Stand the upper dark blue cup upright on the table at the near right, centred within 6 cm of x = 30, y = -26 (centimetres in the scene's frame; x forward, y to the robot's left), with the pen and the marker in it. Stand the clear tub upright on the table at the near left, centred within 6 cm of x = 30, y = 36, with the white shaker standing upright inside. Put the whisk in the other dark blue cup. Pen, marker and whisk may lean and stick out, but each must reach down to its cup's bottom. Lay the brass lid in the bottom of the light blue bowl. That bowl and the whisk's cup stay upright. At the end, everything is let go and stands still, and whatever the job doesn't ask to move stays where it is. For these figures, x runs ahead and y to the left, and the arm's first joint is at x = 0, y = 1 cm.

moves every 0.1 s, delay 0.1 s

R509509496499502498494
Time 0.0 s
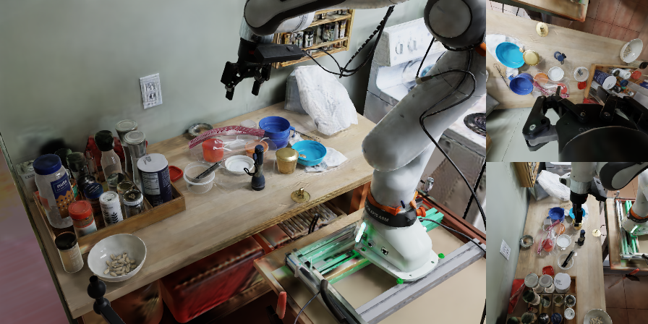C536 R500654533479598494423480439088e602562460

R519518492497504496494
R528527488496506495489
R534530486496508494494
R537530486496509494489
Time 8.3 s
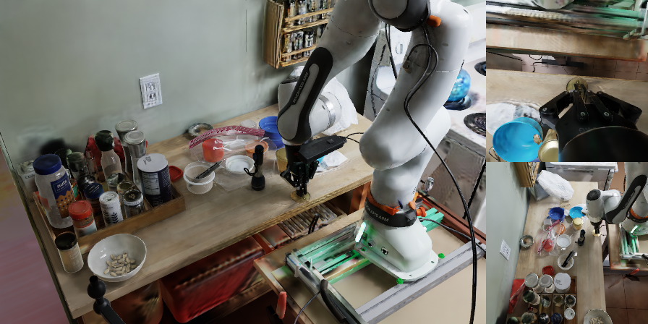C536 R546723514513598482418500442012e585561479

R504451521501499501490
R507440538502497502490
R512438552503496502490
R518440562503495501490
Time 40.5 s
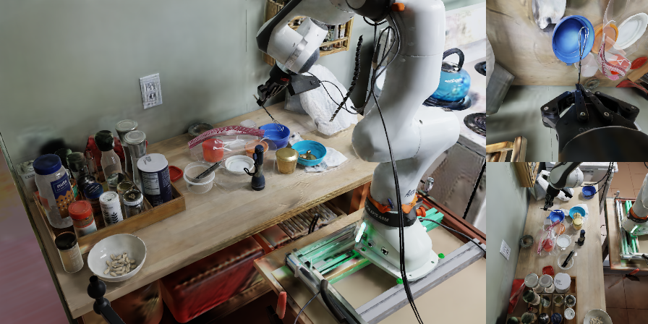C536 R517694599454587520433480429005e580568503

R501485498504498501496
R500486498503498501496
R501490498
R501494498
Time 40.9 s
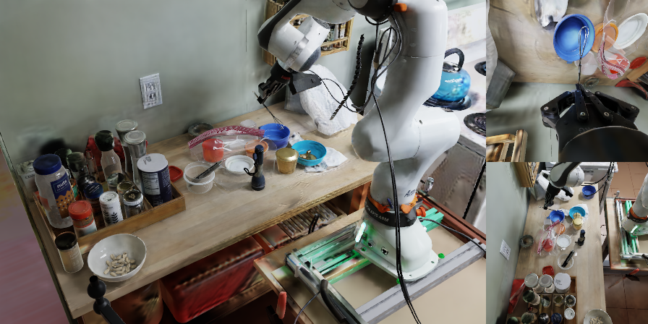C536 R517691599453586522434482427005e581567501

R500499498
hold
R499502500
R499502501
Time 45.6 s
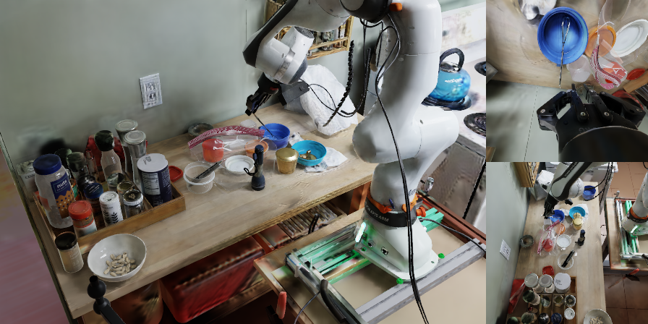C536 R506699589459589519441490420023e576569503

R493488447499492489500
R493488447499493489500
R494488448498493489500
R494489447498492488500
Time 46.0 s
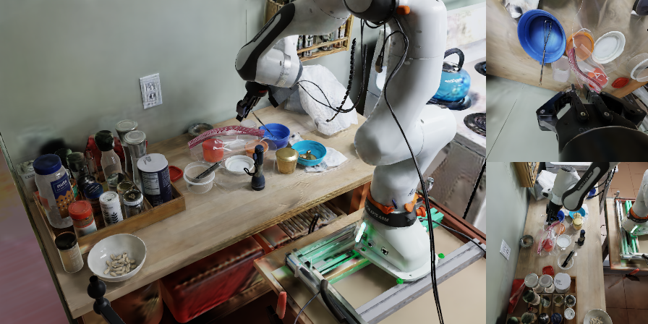C536 R499696577465592516449496414025e576566496

R495489448497492488506
R495489449498492488506
R495489450498493488507
R495489450498493488500
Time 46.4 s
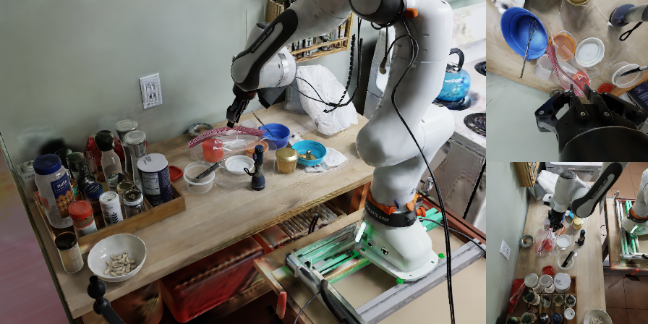C536 R492694564473595512458499409031e576565491

R494489450498493488500
R493488452498492488500
R492488454498492488505
R491487457498492488505
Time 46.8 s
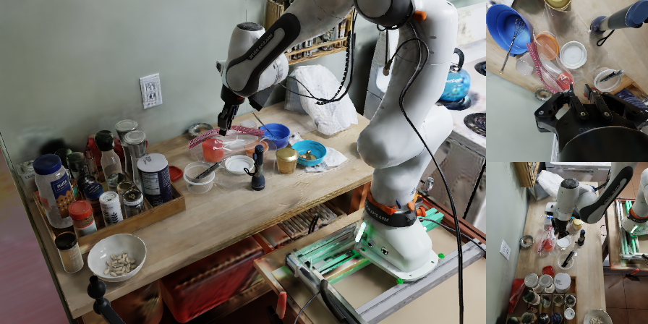C536 R486692550480598508468501405034e576564487

R490488458498492488506
R490488459498492488500
R491488462498493488500
R493490467498494489500
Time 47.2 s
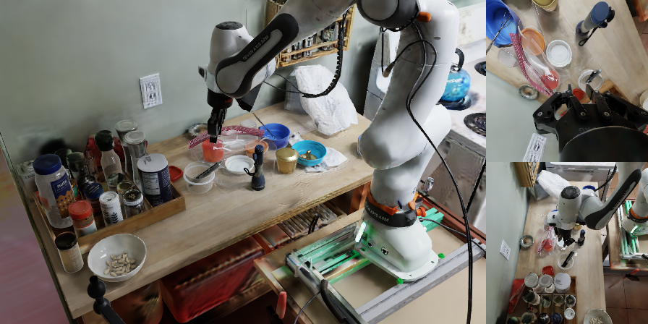C536 R479689537488599504478501402040e575563484

R496492474499495490500
R501495484499498492500
R502498488499499493500
R502499490499499493500
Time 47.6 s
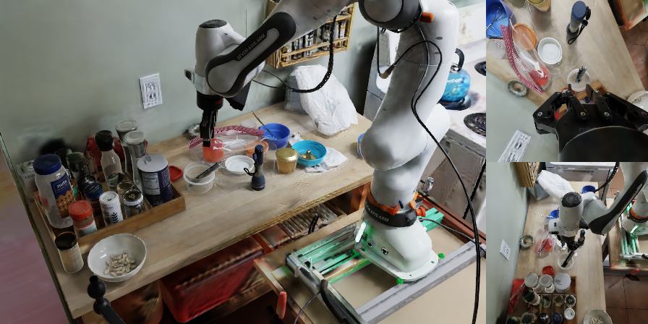C536 R476686529492600501484500401040e574564483

R502499490499499493500
R502499490500499493500
R502499491500499494500
R503499491500500494500
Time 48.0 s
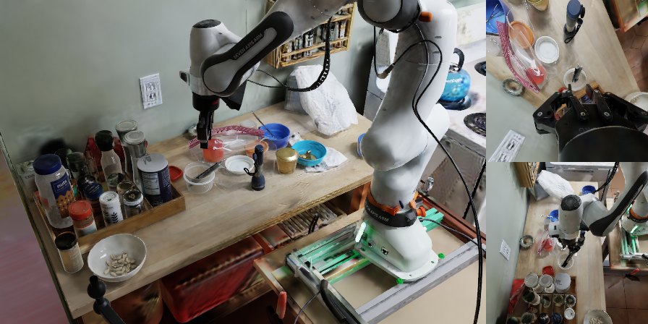C536 R474686526494600500487499401040e574564484

R504499492500500494500
R504499492500500494500
R505499495500500494500
R507500498501501494500
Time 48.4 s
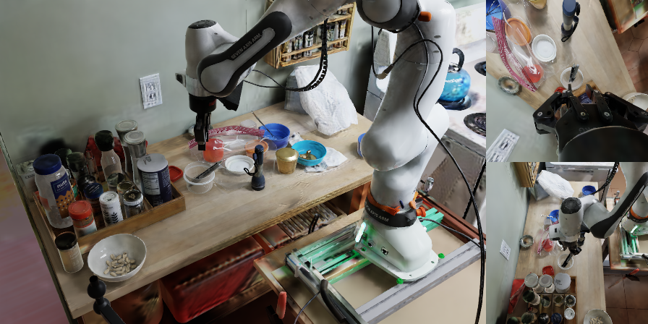C536 R473686524495600499489499401040e573564484

R508500500501502495500
R508500501501502495500
R509500500501502495500
R509500501501502495500
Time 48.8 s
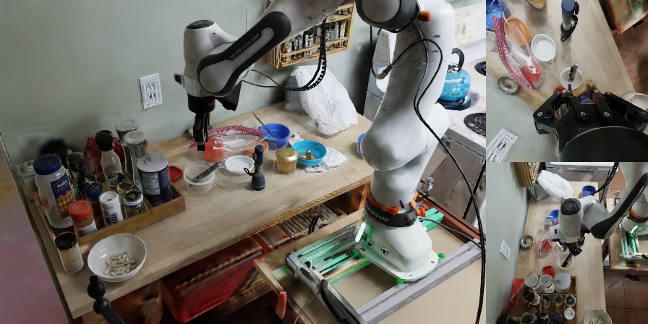C536 R473686524497600499489499401040e573564484

R507500500501502496500
R504500500
R502500501
hold
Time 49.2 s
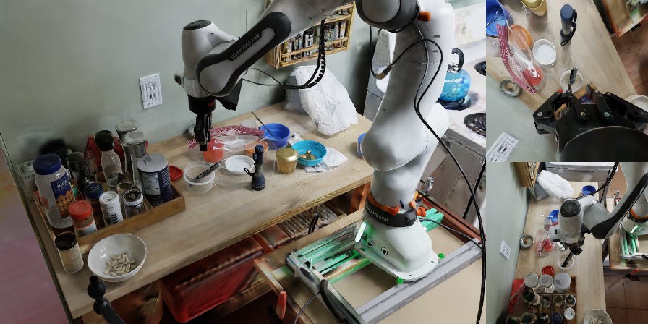C536 R475686523500600500488500401040e572564484

hold
hold
hold
hold
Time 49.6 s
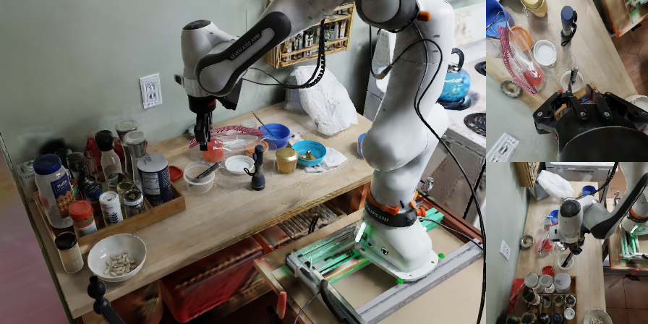C536 R475686524500600500487500401040e572564484

hold
R506509499
R512518499500499500500
R518528499
R521535498500498501500
R516527499501498502500
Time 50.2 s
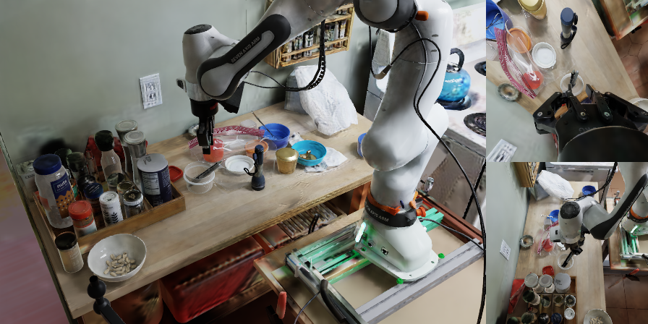C536 R478691523502600499487499401040e571565485

R513526499501497503500
R510523500501497503500
R509523500501497503500
R507518501501498502500
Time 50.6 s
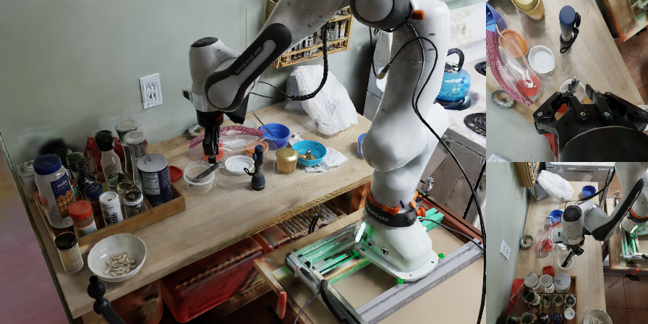C536 R481698523502600499488499401040e570565487

R505516501501498502500
R503514501501498503500
R502514501501499503500
R502514500501499503500
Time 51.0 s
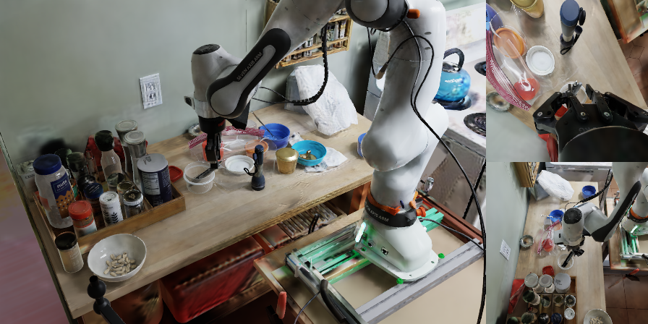C536 R481702523502600499489499401040e569566489

R502513500
R502513500
R502512500
R502509500
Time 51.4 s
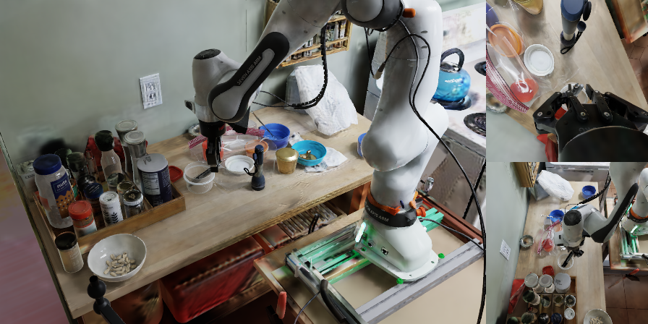C536 R482705523502600499490499400040e567567490

R502506500
R502503499
R502502499
R503501499
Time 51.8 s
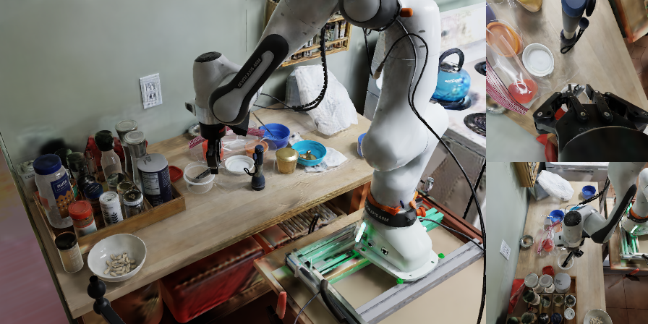C536 R481707523501600499490499400040e567568491

R503500499
R503498500
R502497501
R502496501
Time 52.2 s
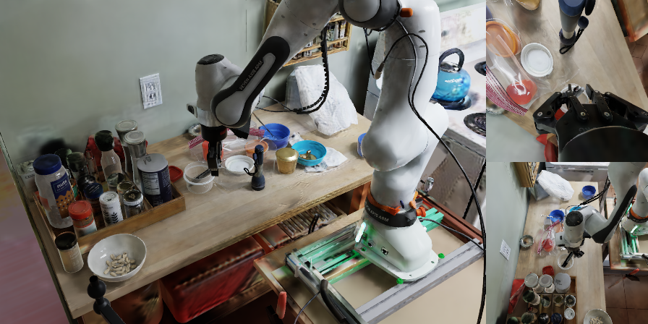C536 R482708523500600499490499401040e567567491

R502496501
R501497501
R501499500
hold
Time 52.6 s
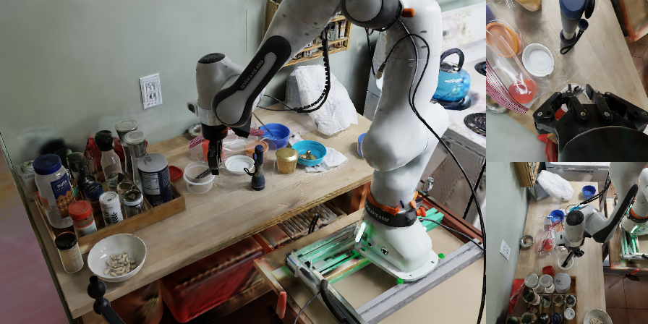C536 R482707523499600500490500401040e567567490

hold
hold
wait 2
R500500500500500499460
R500500500500500499460
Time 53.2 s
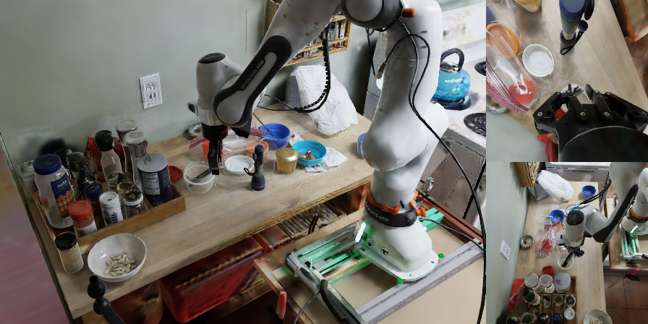C536 R482707523500600500490500401038e568567490

R500500500500500499462
R500500500500500499473
R500500500500500500479
R500500500500500500479
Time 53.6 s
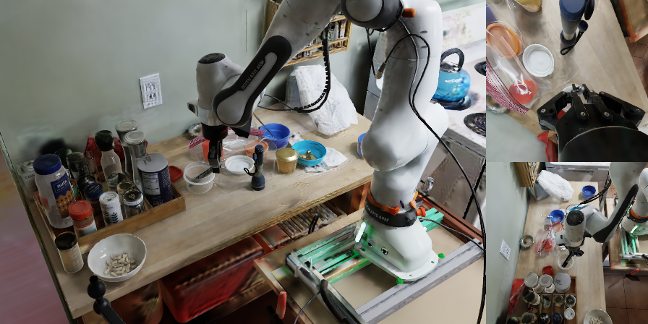C536 R482707523500600500490500401021e568567489

R500500500500500500479
R500500500
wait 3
R502482499
R504463499
R506439499
R507421497
R507412495
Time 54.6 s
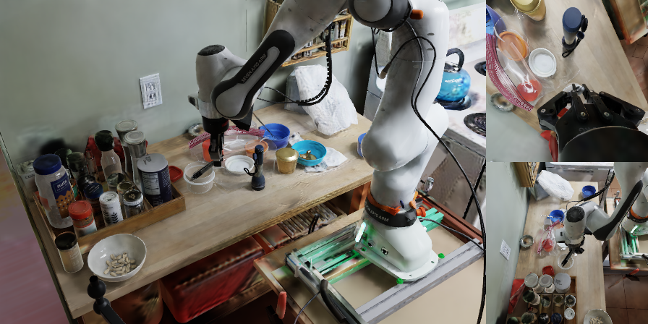C536 R484696524502600501488502401021e573564484

R508409494498498502490
R506436493498498502490
R503463494497498502490
R500487495497497502490
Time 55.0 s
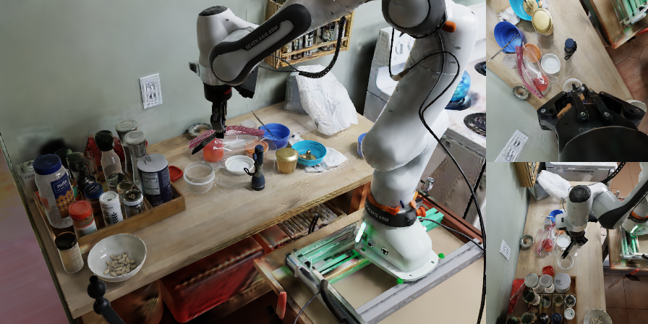C536 R487673524501600504487504401021e583561473

R498499496496497502490
R497503496496497502490
R496503496496498502490
R497503497496498501490
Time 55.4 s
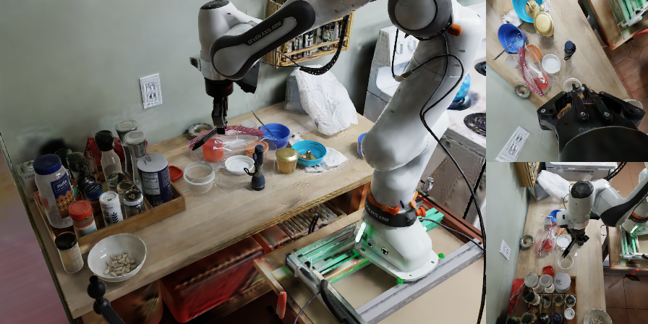C536 R487673523501600502489502401021e585561471

R497502499
R498501501
R498500502
R498499502
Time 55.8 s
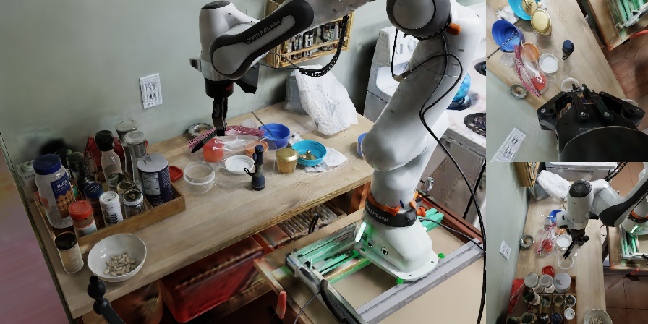C536 R487674522500600500490500400021e584561472

R498498501
R497498501
R497498500
R498499500
hold
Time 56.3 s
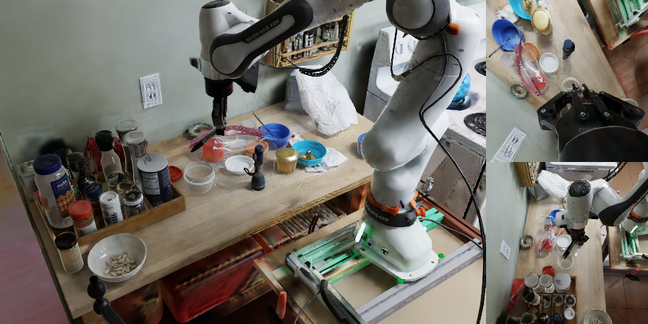C536 R486673523500600500490500400021e584561472

hold
R505501506500501500490e501500499
R518504524500504501490e503500499
R539508549499509502490e507499499
R568513575499514503490e511499497
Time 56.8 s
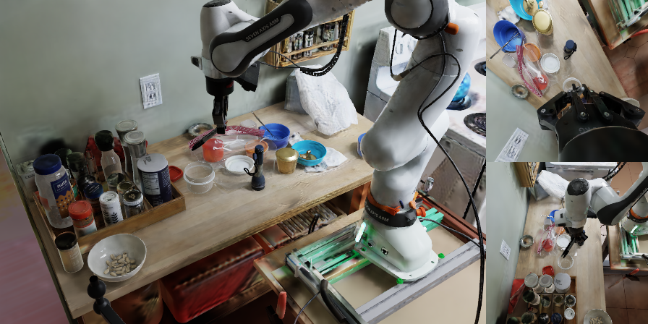C536 R489673528500600499487499401021e584561473

R599519593500519505490e515498494
R581515569501514505490e514499490
R600515566503517506490e517499484
R620515560504520507490e518499477
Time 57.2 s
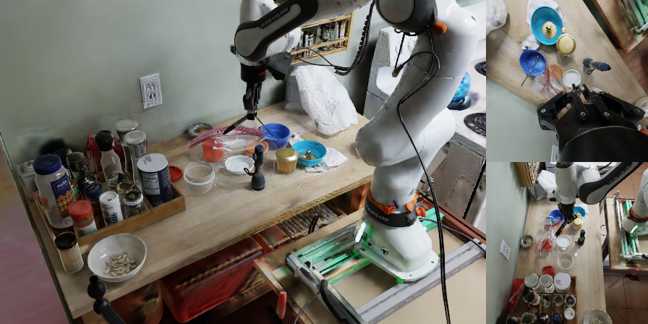C536 R514679554496600495470494405021e586561475

R597511541505516505490e516499476
R622513538506519506490e515499472
R638515526508523506490e512500468
R608512513507518505490e509501470
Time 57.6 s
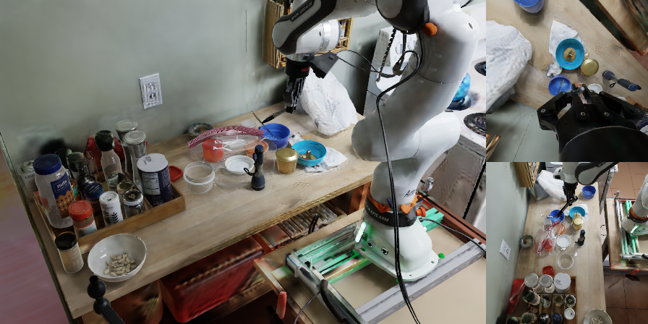C536 R549684570490599498451494413021e589561473

R624514501508520505490e506501467
R627515487509522504490e502502465
R637517473511525503490e498503462
R600512473509518502490e497503467
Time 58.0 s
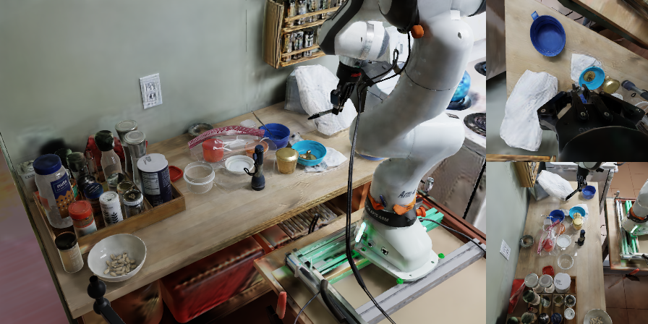C536 R589689572485599506432494427021e591561468

R586512464509517501490e494504467
R569510462509515500490e491504469
R562509461508514499490e490504471
R547507466507511498490e490504474
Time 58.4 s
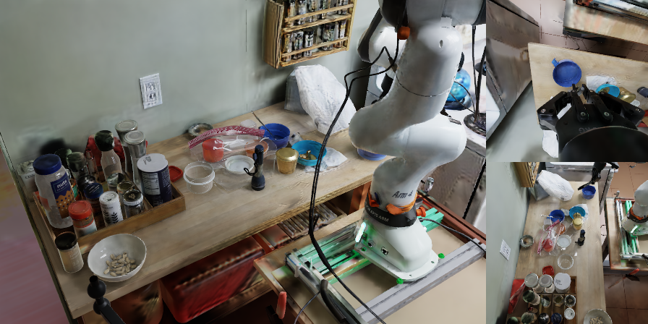C536 R615693563485598514421496439021e590561464

R525503477505507498490e492504478
R508500487505503498490
R500499493504501498490
R499499495504500498490
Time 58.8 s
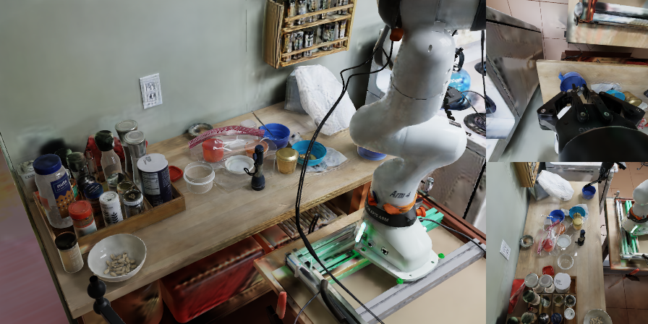C536 R622694558486598516417497444021e589561462

R499499495503500498490
R499499495503500498490
R498499495503500499490
R498499497
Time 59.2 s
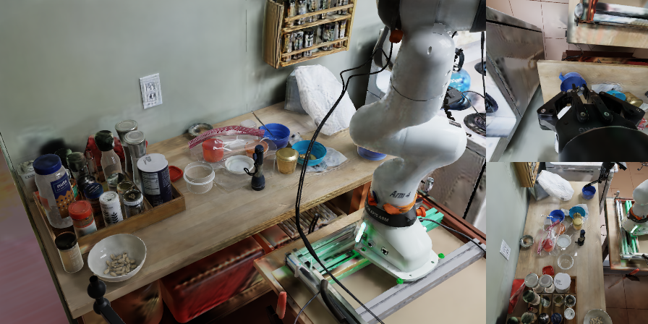C536 R622694557487598518417499444021e589562460

R498499499
R498499501
hold
hold
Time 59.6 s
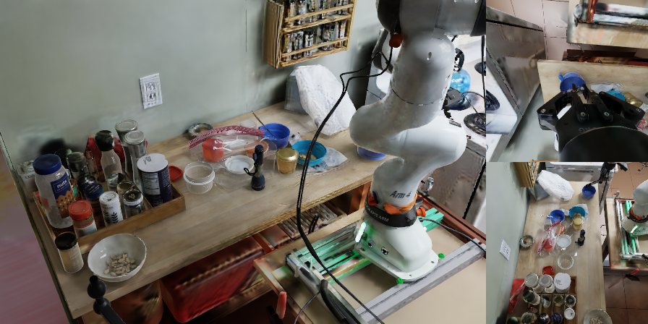C536 R621693557487597520417500444021e588562458

hold
hold
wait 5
R498512500499505500490
R496522499499510500490
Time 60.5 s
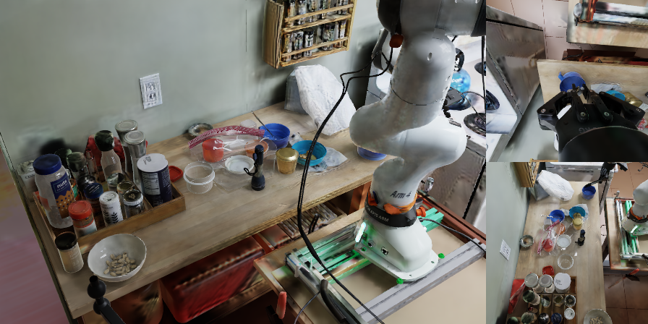C536 R621693557487597520417500444021e589562459

R494531497499513500490
R493535495498514499490
R493530495498512499490
R494526496498508499490
